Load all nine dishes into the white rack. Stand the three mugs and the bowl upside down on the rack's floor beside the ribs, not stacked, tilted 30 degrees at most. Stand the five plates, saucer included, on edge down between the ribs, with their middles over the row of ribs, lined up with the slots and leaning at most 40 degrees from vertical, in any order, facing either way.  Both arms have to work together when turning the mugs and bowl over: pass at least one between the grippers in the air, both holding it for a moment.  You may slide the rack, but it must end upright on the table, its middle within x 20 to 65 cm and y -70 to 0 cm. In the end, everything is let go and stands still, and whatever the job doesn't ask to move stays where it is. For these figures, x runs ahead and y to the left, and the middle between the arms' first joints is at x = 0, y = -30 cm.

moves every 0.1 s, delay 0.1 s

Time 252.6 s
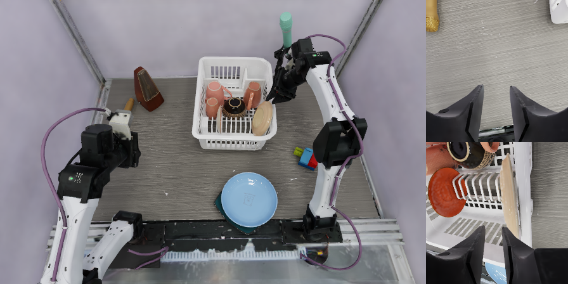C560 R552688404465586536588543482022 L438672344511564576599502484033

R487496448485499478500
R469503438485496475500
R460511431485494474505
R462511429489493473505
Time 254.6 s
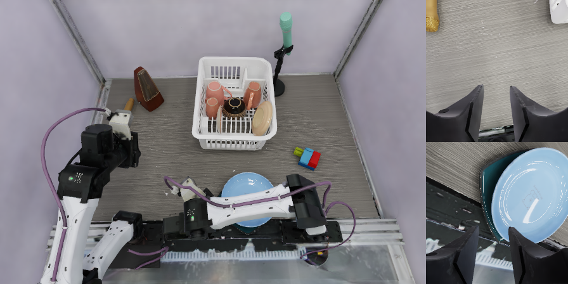C560 R502708306505581558573458553037 L438672344511564576599502484033

R508517514508503500500
R504508513507503501500
R501501511507503502500
R502499510507503501500
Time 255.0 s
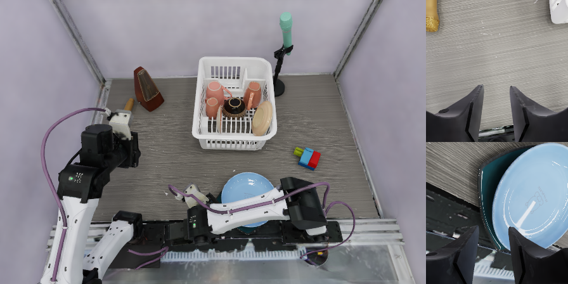C560 R504715307505580560573455552037 L438672344511564576599502484033

R504499510506503501500
R504499510506503500500
R504500509505503500500
R503499507504502500500
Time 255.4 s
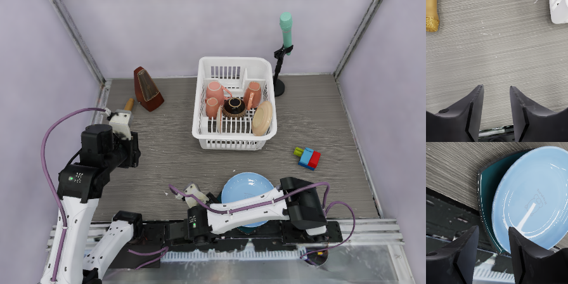C560 R504714308506578562574455550037 L438672344511564576599502484033

R503500504
R503500501
R502500500
hold
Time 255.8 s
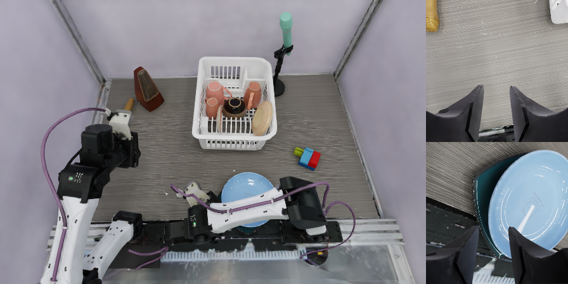C560 R504714310506576565575454547037 L438672344511564576599502484033

R502500499
R502500499
R502500499
hold
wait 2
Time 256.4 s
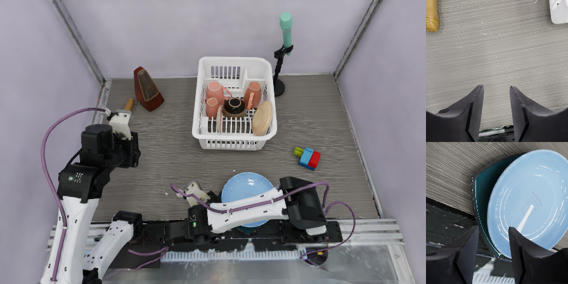C560 R505714310507576565574453547037 L438672344511564576599502484033

hold
R500510498501500500500
R499520498503500500500
R500529498503499499500
R498533499503499500500
R501531501503499499493
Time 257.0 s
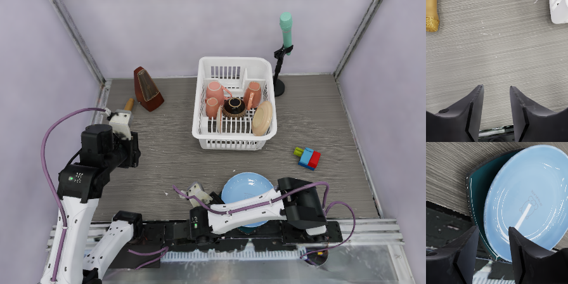C560 R508719310509575566573450546037 L438672344511564576599502484033

R505528502502500498493
R502519502502500499494
R498513502
R494509501
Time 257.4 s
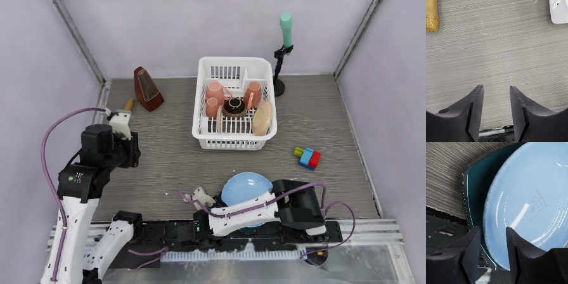C560 R510724311511574567572448546031 L438672344511564576599502484033

R495508501
R496508500
R496508500
R496507500501500500470
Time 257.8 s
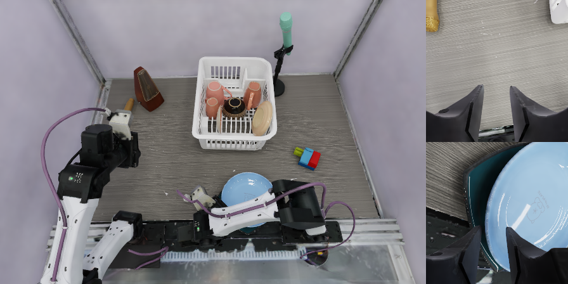C560 R510724311510574567572448546031 L438672344511564576599502484033

R498505500501500500470
R498502500500500501480
hold
hold
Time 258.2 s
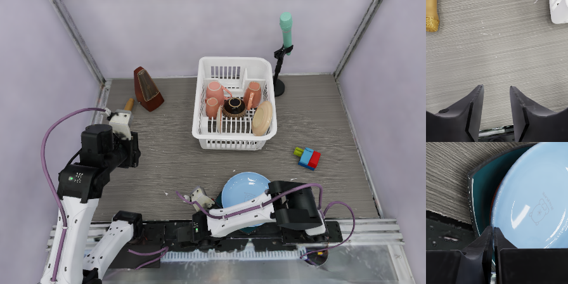C560 R509726311510573568572448546004 L438672344511564576599502484033

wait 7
R497497497
R494493495500500500498
R489494493
R484495491
R486495492
R492496494
R495496495
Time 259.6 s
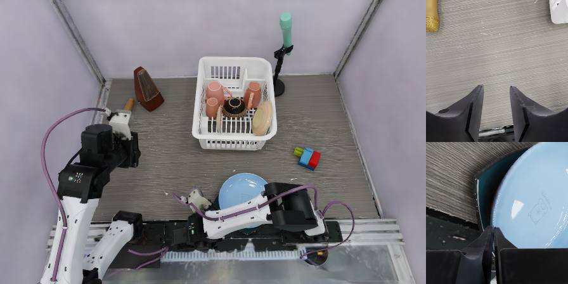C560 R507725310510573568572448545004 L438672344511564576599502484033

R495496495
R495496495
R495496495
R496497495
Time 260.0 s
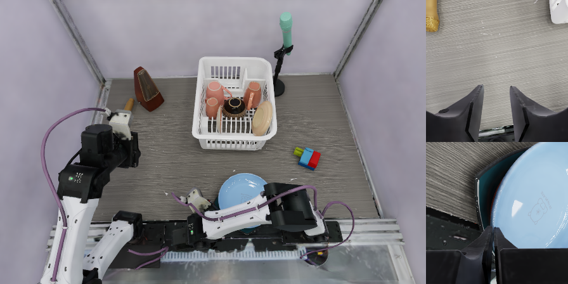C560 R506725310510573568572448545004 L438672344511564576599502484033

R498498497
R501498498
R502498499
R503499500
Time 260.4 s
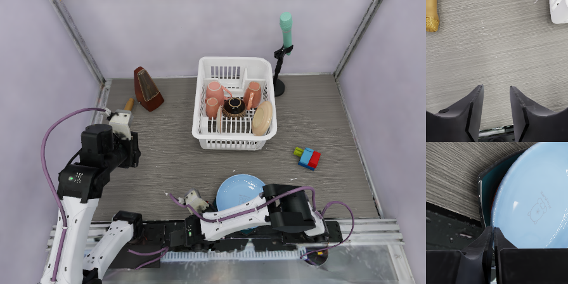C560 R504725309509573568573449545004 L438672344511564576599502484033

R503499500
R503499500
R503499500
R503499500
R503499500
R503499500
R503499500
R503499500500499499514
R502499501500499499512
R502499501500500499510
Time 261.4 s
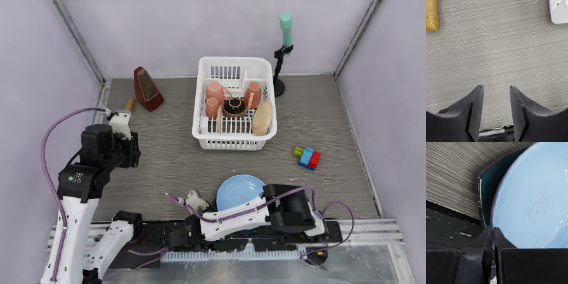C560 R506724308511573568571447546015 L438672344511564576599502484033

R498501501
R496502501
R496502501
R496502501
R496502501
R495505502501500503500
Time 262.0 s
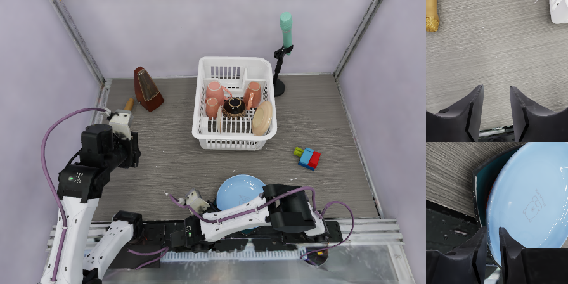C560 R506724308511573568571446546015 L438672344511564576599502484033

R495509503503499503500
R498511503503499501500
R502513504504499498500
R505511505504500497500
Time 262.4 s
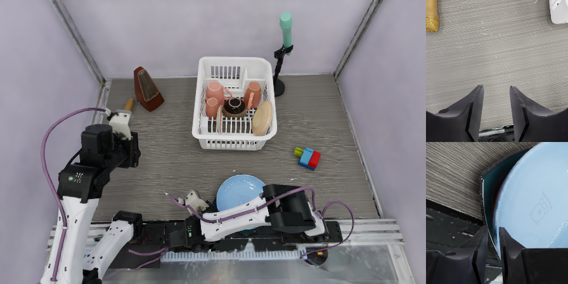C560 R504725308509573567573449546015 L438672344511564576599502484033

R506510505504500496500
R506507505503500497485
R505506505503500497485
R504506504503500498492
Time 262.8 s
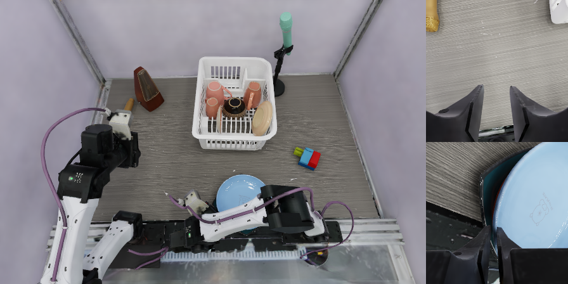C560 R505726309510572568572447545007 L438672344511564576599502484033

R502507502
R502507502
R501507502
R500506501
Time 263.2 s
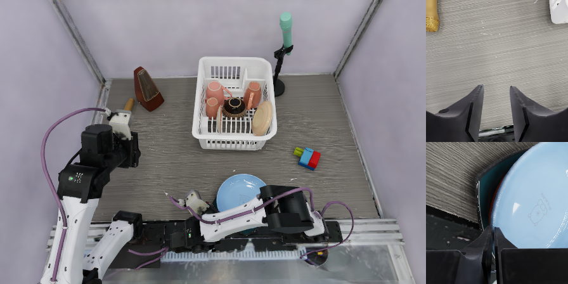C560 R506727310511571570571445545004 L438672344511564576599502484033

R499504500
R499503499
R500503498
R500502498
R500502498
R500502498
R500502498
R499502498
R500502498
R500502498
R500502498
R499502498
R499502498
R499502498
R501493500499500499497
R503485502499501498497
R504473503499500496497
R505462504499500495497
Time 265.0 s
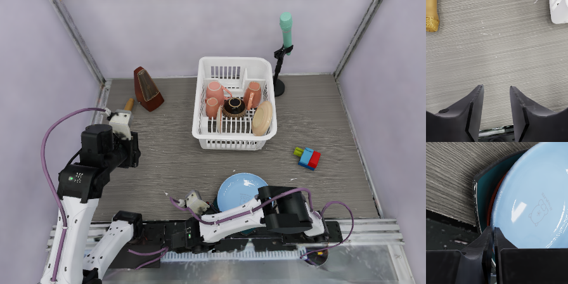C560 R506727310511570571570444544004 L438672344511564576599502484033

R502449504498500496497
R502436507500498496497
R508423514497500498497
R516413521493503499497
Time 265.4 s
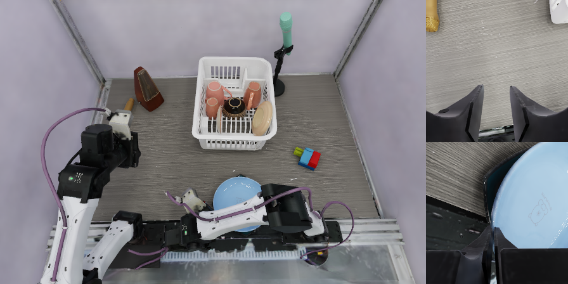C560 R501723307510576564576453545004 L438672344511564576599502484033

R525401533487510508497
R531391542483514516497
R536388548482519526497
R539392547482522532497
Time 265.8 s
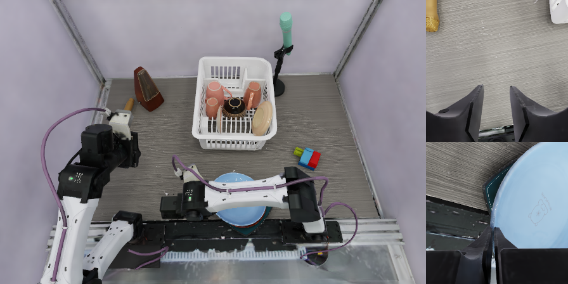C560 R498702317501589545593482534004 L438672344511564576599502484033

R538404542482525536497
R534414535482527539497
R529421531482529542497
R523422529483531546497
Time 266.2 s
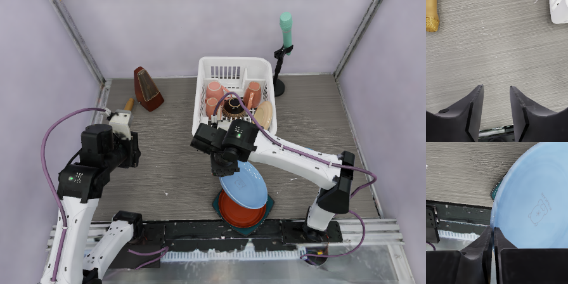C560 R506681333481594529598520500004 L438672344511564576599502484033

R518420529484532550497
R515419530485533552497
R514419532486530554497
R513417534488528556497
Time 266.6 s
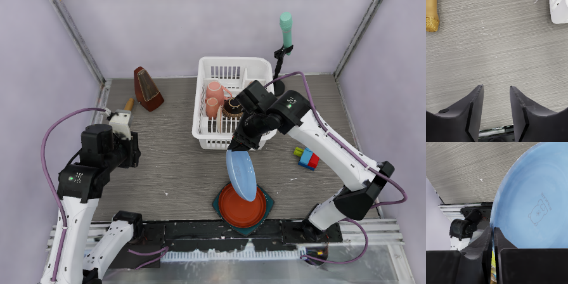C560 R514666347455585527573553457004 L438672344511564576599502484033

R516414540497521557497
R519408545506516556497
R525410549521507549497
R529413551534500541497
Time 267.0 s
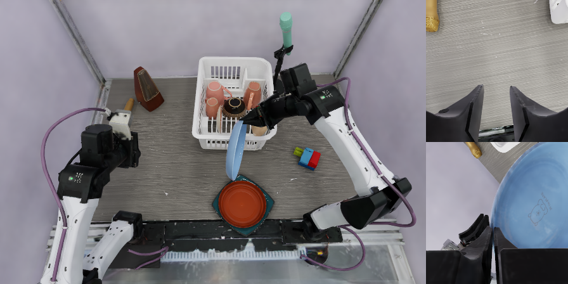C560 R523655366434564539529570434004 L438672344511564576599502484033

R531424547547493529497
R532433542555489519497
R532447538561486508497
R532461537564485499497
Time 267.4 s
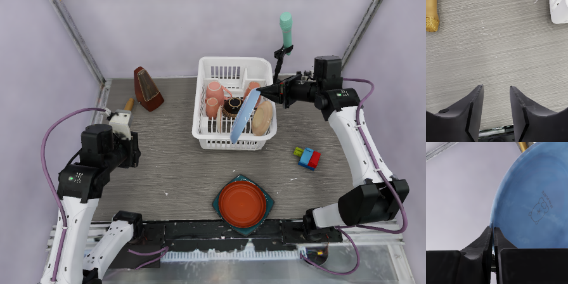C560 R535649384427539556510588453004 L438672344511564576599502484033

R533481533560485494497
R534495530556486492497
R530509520541488496497
R526520512528489500497
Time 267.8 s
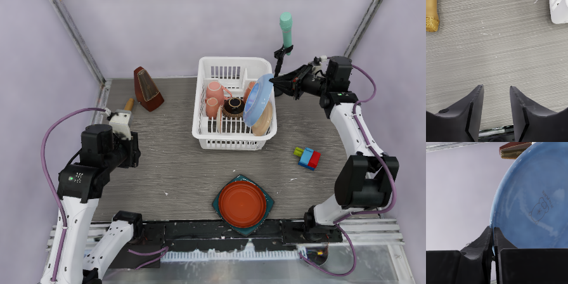C560 R547658400424520561514598485004 L438672344511564576599502484033

R516518502520491501497
R509512497517491501497
R502500493516492500497
R499491492515493500497
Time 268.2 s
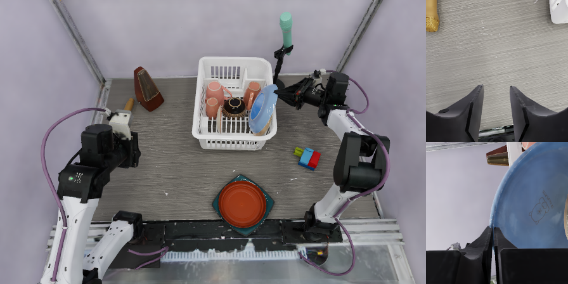C560 R553676404421516559511599488004 L438672344511564576599502484033

R499486493513496499497
R499486495510497498497
R499485498509498498497
R500485499508499498497
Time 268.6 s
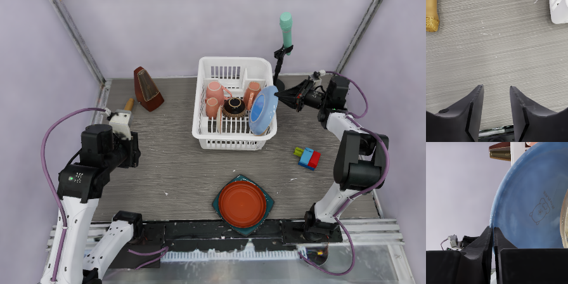C560 R554677402419512557510599494004 L438672344511564576599502484033

R500485499508499498497
R500485499508499498497
R500485499508499498497
R500486499507499498497
R500486499507499498497
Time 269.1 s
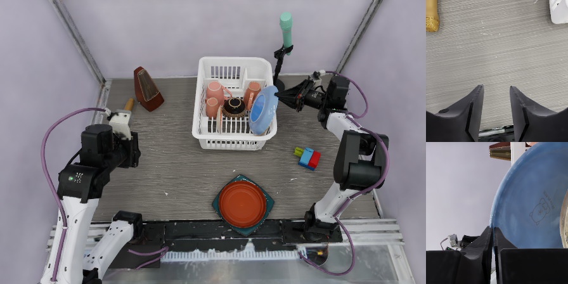C560 R554677402419512557510599494004 L438672344511564576599502484033

R500486499507500498497
R500487500506500499497
R500487500505500499497
R500487501505501499497
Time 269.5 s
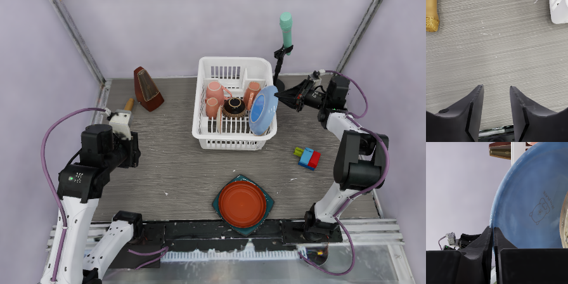C560 R554677402418511556511599496004 L438672344511564576599502484033

R500488500504501499497
R500489501
R501492501
R501497502
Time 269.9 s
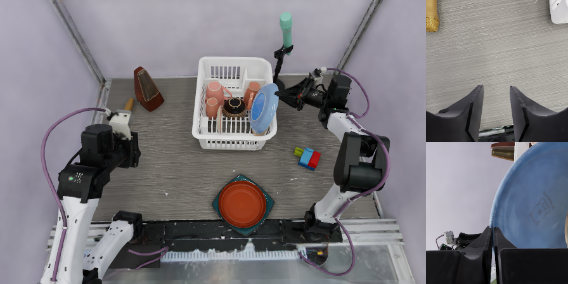C560 R554674402418510557513599501004 L438672344511564576599502484033

R501501502
R500502502
R500502501
R500502501
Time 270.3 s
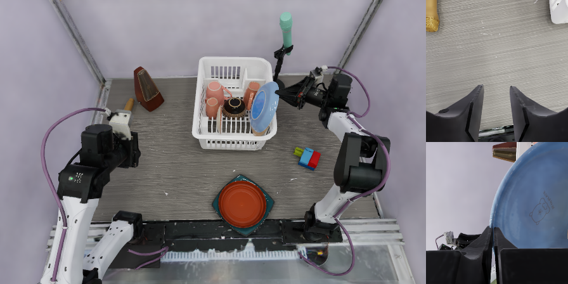C560 R554673402419509557513599502004 L438672344511564576599502484033

R500502501
hold
hold
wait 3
R499497499500496504497
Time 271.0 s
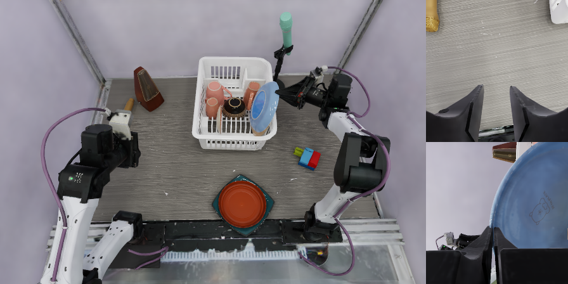C560 R554673402419510558513599501004 L438672344511564576599502484033

R498493498502493506497
R498496499502492507497
R498503499501491507497
R499508500499493505497
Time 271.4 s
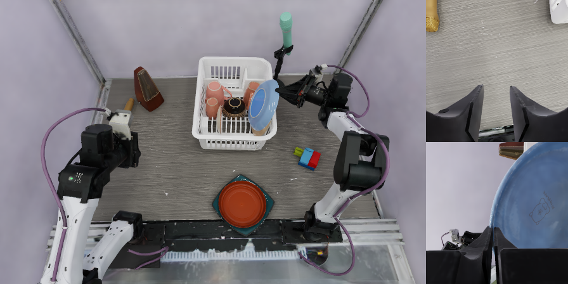C560 R553671402416504554507600503004 L438672344511564576599502484033

R500510500498494504497
R500508499498496502497
R500506499499497501497
R500506500
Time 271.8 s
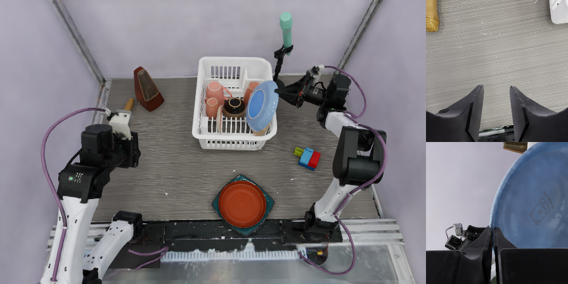C560 R553672402414502551504600503004 L438672344511564576599502484033

R501506500
R501507501
R501508501
R501507501
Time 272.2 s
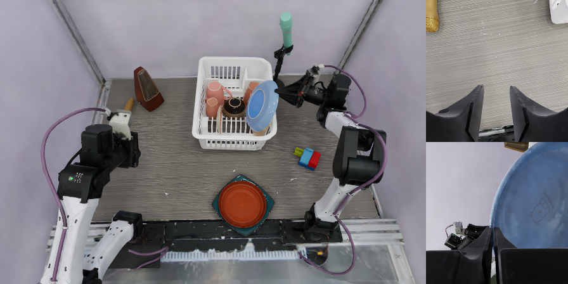C560 R553672402414502550504600504004 L438672344511564576599502484033

R501506501
R501502500
hold
hold
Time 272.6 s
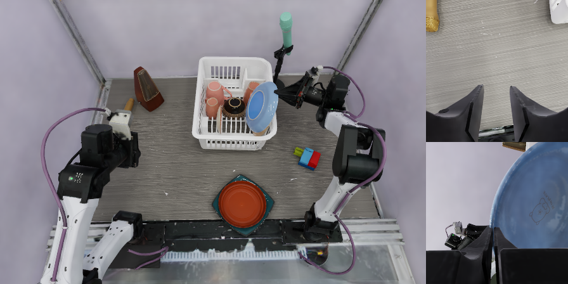C560 R553674402413502550504600502004 L438672344511564576599502484033

hold
R502500500501502502497
R504501500502503503497
R505506500501503504497
R505514499499504504497
R503520498496503503497
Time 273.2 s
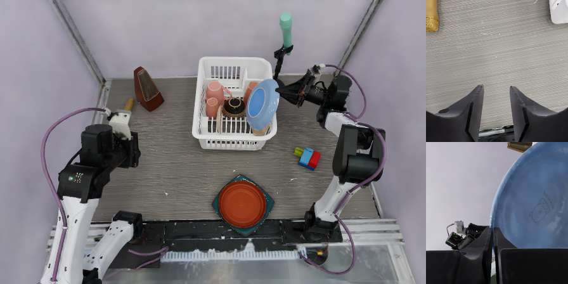C560 R554672403414499551502600506004 L438672344511564576599502484033

R501520498496503502497
R501516499497502501497
R501515499498502501497
R502516499497502501497
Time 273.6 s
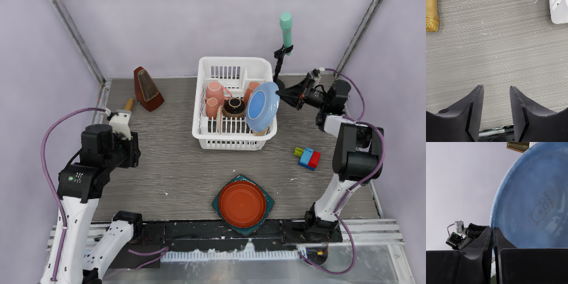C560 R554674402414498551501600506004 L438672344511564576599502484033

R502518499496503501497
R502519499496503501497
R502519500496503501497
R502519500497503501497
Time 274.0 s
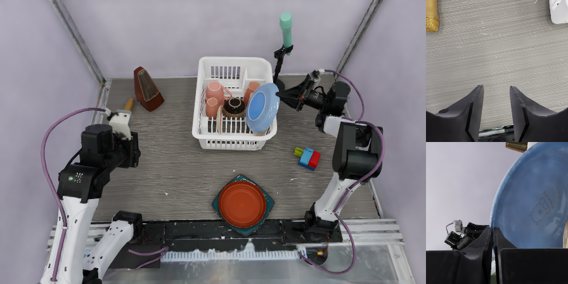C560 R554676402414497550501600506004 L438672344511564576599502484033

R503519500497503502497
R503519499498503502497
R503518499499502502497
R504521498498502502497
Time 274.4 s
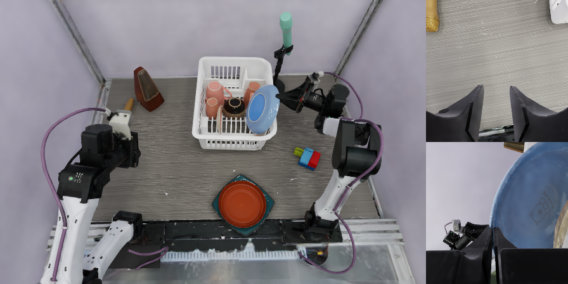C560 R555679402413497550500600506004 L438672344511564576599502484033

R505524498498502503497
R506528499496503503497
R507530500494504503497
R505524500495504502497
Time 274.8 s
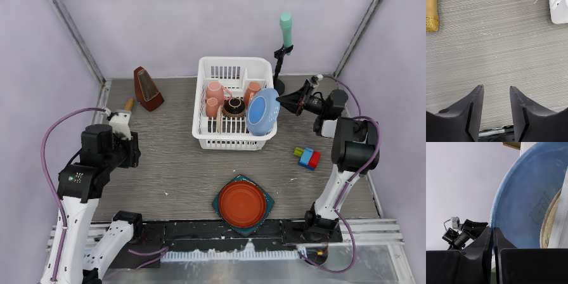C560 R556683402413495549498600506004 L438672344511564576599502484033

R504518500496504501497
R503512500497504501497
R503509500498505501497
R503509500497505501533
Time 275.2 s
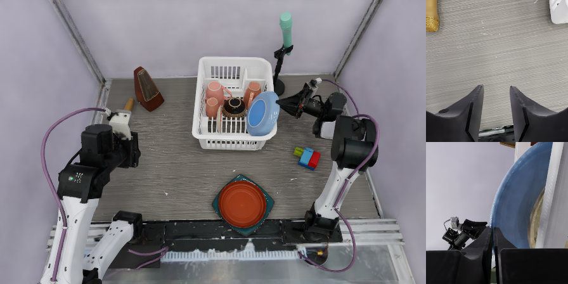C560 R556686402413495548497600504004 L438672344511564576599502484033

R503510501497505501533
R503509502497505501529
R502508502497504501500
R499508501496502501500
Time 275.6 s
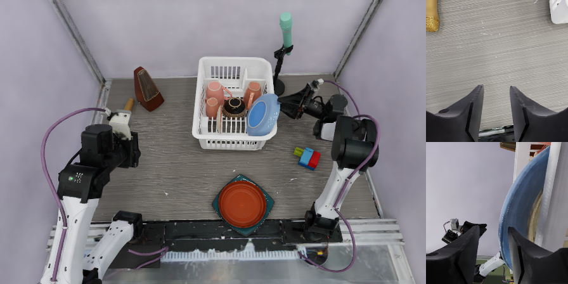C560 R558687402415495552497600505036 L438672344511564576599502484033

R498506500497500500500
R498504500
R498504500
R498504499
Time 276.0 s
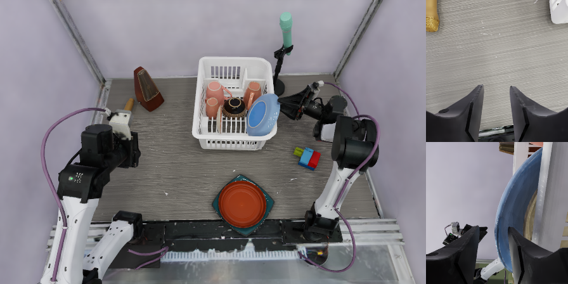C560 R558688402415495553496600503036 L438672344511564576599502484033

R498503499
R499502499
hold
hold
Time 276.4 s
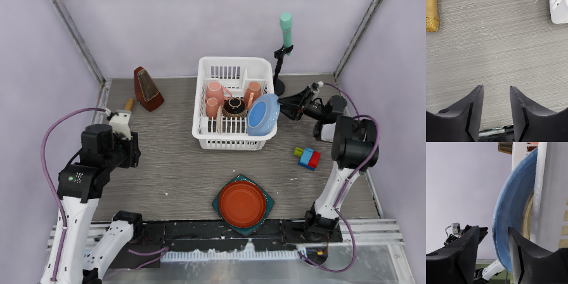C560 R558689402415496553496600502036 L438672344511564576599502484033

hold
hold
R510500496500498500500
R521499493500496500500
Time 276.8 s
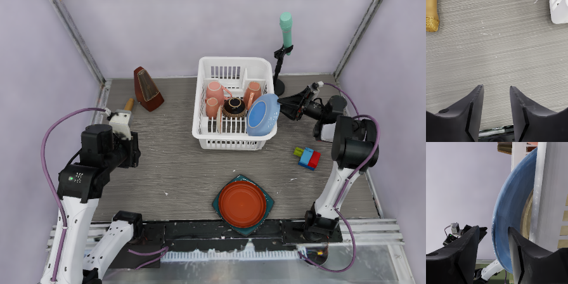C560 R558689402415496553497600502036 L438672344511564576599502484033

R531496491497495500500
R540491491495494501500
R522470492499492499500
R502451493503489497500
